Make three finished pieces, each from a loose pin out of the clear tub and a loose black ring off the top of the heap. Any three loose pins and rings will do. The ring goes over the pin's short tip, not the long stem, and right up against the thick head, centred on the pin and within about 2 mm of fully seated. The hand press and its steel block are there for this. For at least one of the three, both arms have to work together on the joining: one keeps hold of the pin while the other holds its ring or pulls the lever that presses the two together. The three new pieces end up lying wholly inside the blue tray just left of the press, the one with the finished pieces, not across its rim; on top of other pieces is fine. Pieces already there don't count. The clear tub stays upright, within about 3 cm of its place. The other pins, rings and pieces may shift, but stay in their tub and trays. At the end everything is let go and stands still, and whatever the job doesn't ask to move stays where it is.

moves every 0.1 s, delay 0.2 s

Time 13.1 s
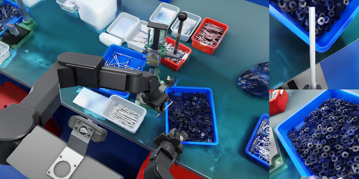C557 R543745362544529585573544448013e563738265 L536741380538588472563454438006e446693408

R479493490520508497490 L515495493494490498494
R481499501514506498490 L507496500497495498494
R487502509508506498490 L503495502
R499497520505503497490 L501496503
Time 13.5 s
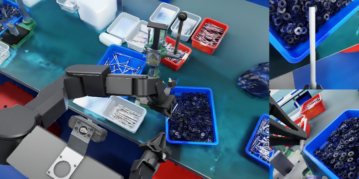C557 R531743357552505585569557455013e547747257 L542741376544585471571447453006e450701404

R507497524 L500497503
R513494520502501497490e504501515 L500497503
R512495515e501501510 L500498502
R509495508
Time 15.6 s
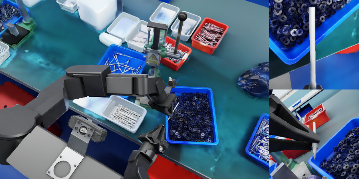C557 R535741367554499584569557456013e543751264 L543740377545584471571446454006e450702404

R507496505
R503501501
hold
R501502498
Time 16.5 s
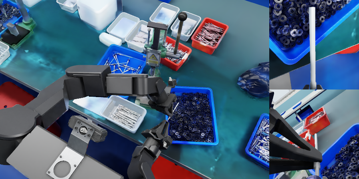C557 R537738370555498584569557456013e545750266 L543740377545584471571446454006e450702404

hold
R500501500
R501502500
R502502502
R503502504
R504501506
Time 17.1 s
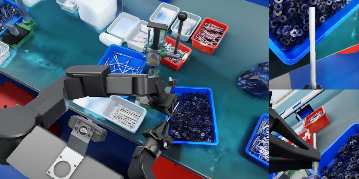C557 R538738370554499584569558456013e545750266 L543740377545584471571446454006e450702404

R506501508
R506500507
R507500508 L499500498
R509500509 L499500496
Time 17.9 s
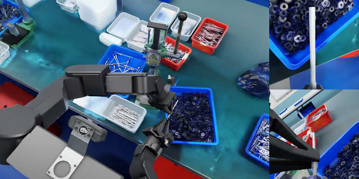C557 R538739372553500585569558457013e546749267 L543740380546584473572447455006e449702404

L499499493
R499500498 L499499493
R498500497 L499499493
R495501491 L499499493
R493502486500501500490 L500500494
R493501487 L500500496
R493501488 L501500498
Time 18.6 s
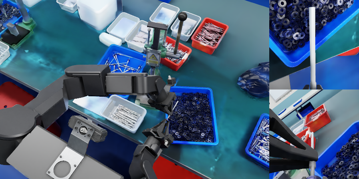C557 R538739371554500584569558456013e546750266 L543740379546584472571446455006e449702404

R493499489 L501500498
R492500489
R492501490
R493499491
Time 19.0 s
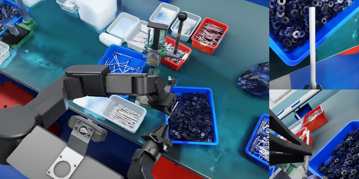C557 R537740366555500584568558455013e544750263 L543740378545584471571446454006e449702404

R494499493
R494499496
R494499497
R495499500
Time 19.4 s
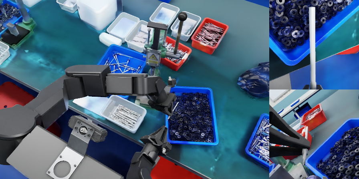C557 R536741364555500584568558455013e544750261 L543740378545584471571446454006e450702404

R496500502
R496499502
R496500501
R495499501
R495499501
R495499501
R495499501
R497499501
R498499501
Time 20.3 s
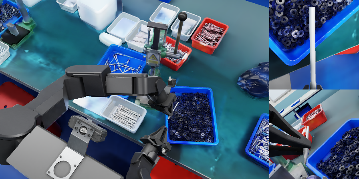C557 R536740364554500584569558455013e544750261 L543740378545584471571446454006e450702404

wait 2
R500498504
R502497507
R503496510
R503498509
R504501509
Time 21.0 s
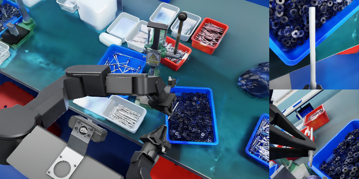C557 R535739366554499584569558457013e544750262 L543740378545584471571446454006e450702404

R504501508
R504501506
R504502506
R504503506
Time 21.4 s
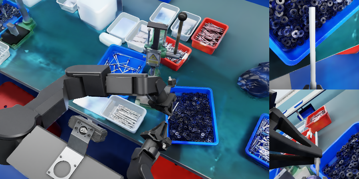C557 R536738368553498585570558457013e545750265 L543740378545584471571446454006e450702404

R504503505
R503503503
R503504501
R503504501
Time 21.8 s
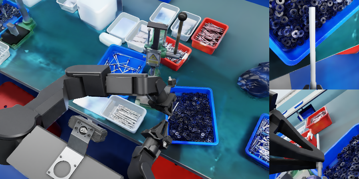C557 R537738370553498584570557457013e545750266 L543740378545584471571446454006e450702404

R502503501
R502503501
R501502501
R501502501
hold
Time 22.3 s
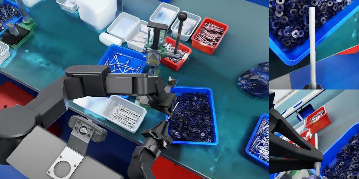C557 R537738370554499584569558457013e545750266 L543740378545584471571446454006e450702404

hold
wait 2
R501501500
R501501501
R502502502
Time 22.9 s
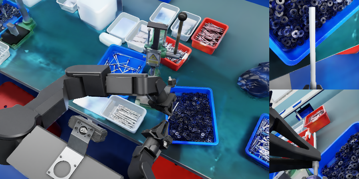C557 R537739370554499584569558456013e545750266 L543740378545584471571446454006e450702404

R503502504
R504500505
R505499506
R504499505
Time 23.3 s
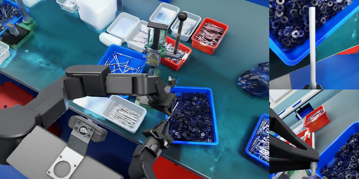C557 R538739371554500584569558456013e545750267 L543740378545584471571446454006e450702404

R504499505
R505499506
R505499506
R505499507
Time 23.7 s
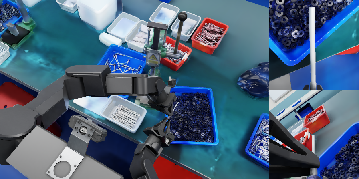C557 R539739373554500584569558456013e546749268 L543740378545584471571446454006e450702404

R506499508
R507499508 L499499498
R506499507 L499499498
R500500500 L499499497
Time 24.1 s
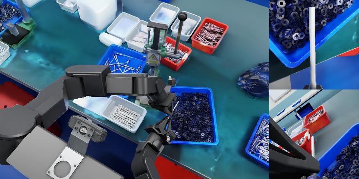C557 R540740375554500584569558456013e546749270 L543740379546585473571447454006e450702404

R500500500500500500490 L499499496
L499499495
L499498495
R500500498500500500514 L499498495
R499500497 L500498495
R498500496500500500515 L500498495
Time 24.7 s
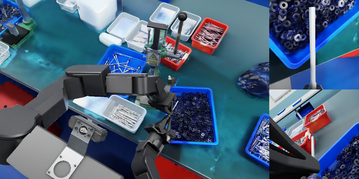C557 R540740376554500584569558456013e546749270 L543740379546585473572447455006e449702404

R497498496501499500505 L500499498
R494498492 L500500497
R491499488 L501499498
R489499479498499500500
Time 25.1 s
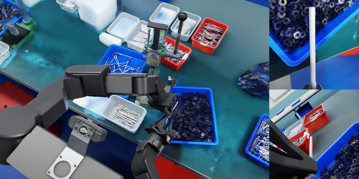C557 R540740375554501584568558456027e546750269 L542740378545585472571447454006e450702404

R487497473497498500500
R496496475491494502500 L499502502
R510498477484492502500 L500501502
R523491482482491501500 L495502504
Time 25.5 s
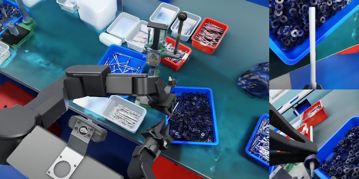C557 R536743368551511585567556452027e549748266 L543740377545584471571446454006e450702404

R525488488481489502500 L489504505501500501494
R527488493480489501500 L470510510503504503494
R529491495479489501500e551454509 L452516516506507504494
R526493504480489501500e544455515 L437522522509511506494
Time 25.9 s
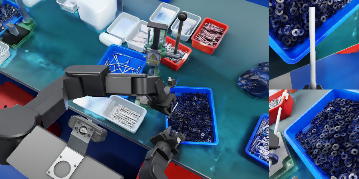C557 R546744363539541582571543445027e565736268 L539741377543585470569447451006e445701405

R527497507480491501500 L433523519511515507494
R525500515478491501500 L433521522512516507494
R527506518476492499500 L437515526512516506494e451480509
R521509523476491500500 L440512538512515507494e454478506
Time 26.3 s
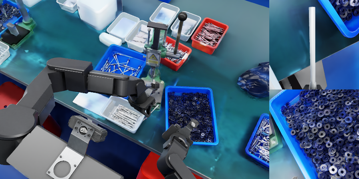C557 R552743365523565573577534446027e580720275 L517751383531591472564458435006e430697410

R519511523476492500500 L443512542511514507494
R516514523476493500500 L451509557513514507494
R510515526476493501500 L457507565512513508494
R505517526475492501500 L466509575513511508494
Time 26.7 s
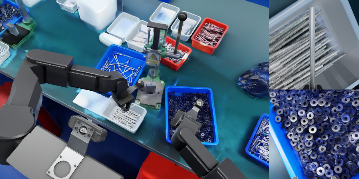C557 R558747375510589545585516450027e588701293 L493757396516597480542475413006e413688413

R507519525476492501500 L471510577513511508494
R509524520478494501500e486486541 L478516578512508507494
R509527515480496500500 L484521577510506506494e516501502
R508525508487498500500 L492528562507502505494
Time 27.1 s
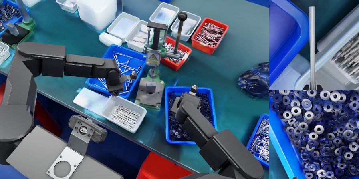C557 R557752385501599514591505460027e586691310 L482762422505600493523492403006e411682414

R507520504493500499500 L499533545503498502494
R507511498496501499500e498493507 L498532524
R503508497e499491506 L491533511501497503494
R503501499 L491524503500498503514
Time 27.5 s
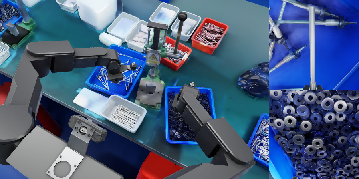C557 R558759387499600501592502461027e582690318 L483769439503600500519499402006e417683414

R501501500 L495516501
R500503498 L499508500500500500506
R500504498 L497506500
R500504498e500493503 L495506500
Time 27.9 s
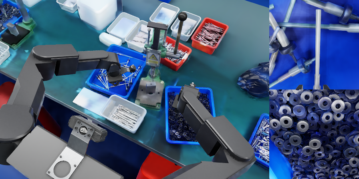C557 R558760387500600500592500461027e582688320 L482776441502600500521499402017e421686413

R500503498e500491503 L495506500
R503499500 L495506501
R501498502 L495505501
L496504500
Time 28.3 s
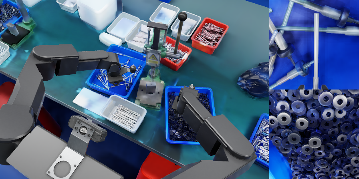C557 R558761386500600499592500462027e582687320 L482776441502600500520499402014e421687413

L498502500
hold
hold
hold
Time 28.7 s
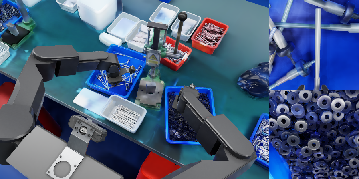C557 R558761387500600500592500462027e582686321 L481777441501600500520499402014e421687413

hold
hold
hold
hold
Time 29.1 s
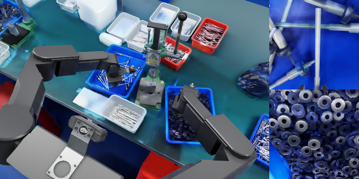C557 R558761387500600500592500462027e582686321 L481778441501600500520500402014e420687413

L497493494
L495486489
R500501500 L493469473
L494454465500503499500
L505445456500512497500
L517441456500519495500
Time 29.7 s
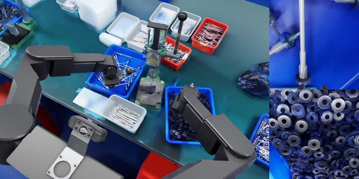C557 R558761387500600500592500462027e582686321 L474773433496600499522500403014e413684413

R500502500 L525450452500525496500
Re500495502 L528458452500528497500
R500502500e500494503 L530467453501529497500
R502499501 L534474451501530497500
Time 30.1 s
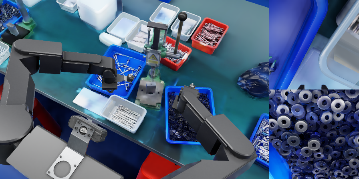C557 R558761387500600500592500461027e582686321 L479757417498600498499498400014e408678414

R501499501 L531487449500527499500
R501501501 L527495453501523499500
R501508501501500500494 L517507467501514499500e529496501
R501514501501500500494 L509517479500508499500e521500500
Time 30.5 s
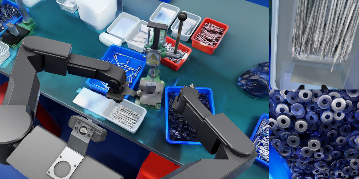C557 R558762387500600499592500461027e582685321 L489752399500600499463499407014e416676415

R500519499 L500521495502504501500
R498522498 L500522500
R499514499 L499520500
R500507499 L497517497
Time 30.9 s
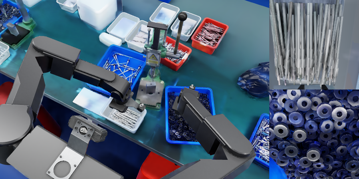C557 R559766388500600501592500462022e581687322 L493759393502600501454502411014e424677415

R500502499 L501506499
R499502499 L502501500
R499502499 L502500498
R499502499 L502500498
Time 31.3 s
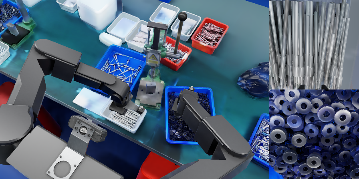C557 R559767388500600501592500461022e580688322 L492763393501600500454501411014e424680414

R499502499 L502500498
R499502499
R499502498
R499502499
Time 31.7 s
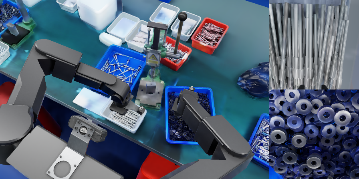C557 R559768388500600501592500461022e580688322 L492763393501600500454501411014e425680414

hold
hold
hold
hold
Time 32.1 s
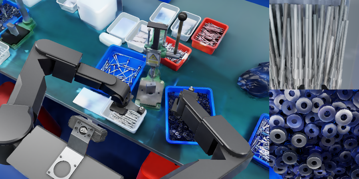C557 R559768388500600501592500462022e580688322 L492763393501600500454500411014e425680414

L504493504
L507486507
L515483514500498499500
L521481519501498498500
L523481522502497498500
L516485516502498498500
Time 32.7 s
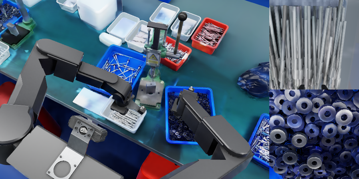C557 R559768388500600501592500462022e580688322 L495761394499600498454498411014e427679414

L510494512
L508500509
L508502508e508496500
L506503506e508496500
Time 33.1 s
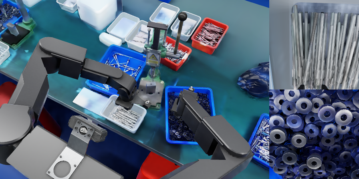C557 R559768388500600501592500461022e580688322 L498760398500600499455499411014e430678414

L502503506
L503500507
L503501506
L502503504
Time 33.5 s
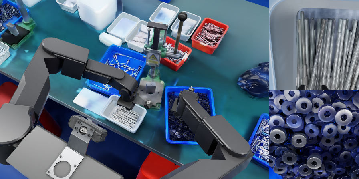C557 R559768388500600501592500461022e580688322 L499763399500600499455499411014e432678414

L501501502
L501498502
L501498502
L501498502
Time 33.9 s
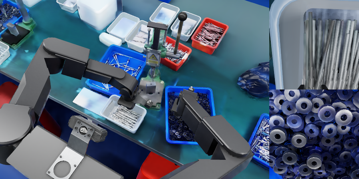C557 R559768388500600501592500461022e580689322 L500763400501600500455500411014e433678414

L501498502
L501498502
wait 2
R500505500 L500507501
R500509500 L500513501
R500508499 L500511501
R501507500 L498514498
R502506501 L497514497
R501507501 L496514497
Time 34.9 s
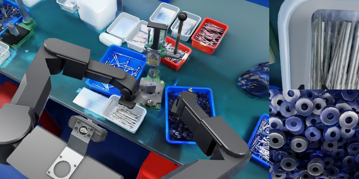C557 R559771388500600501592500462022e580690323 L501766402502600501455502411014e433679414

R500506500 L497512497
R501505501 L498511497
R501505501 L498511497
R501504500 L498511496
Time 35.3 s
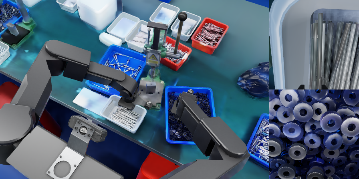C557 R559773388500600501592500462022e579691323 L500770402501600501455502410014e434681413

R500504500 L497509496
R500504500 L497510496
R500504500 L497509496
R501504499 L496509495
